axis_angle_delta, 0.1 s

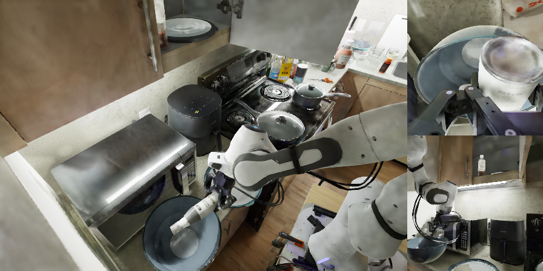R 438 211 198, 14 43 -89, -96 28 -2, 55. Camera 235 532 930, 43 -57 -70, -80 -60 0

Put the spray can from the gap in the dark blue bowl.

position: 3.9 6.5 -2.8; rotation: 0.34 0.00 0.94 11.9; gripper: 1.5
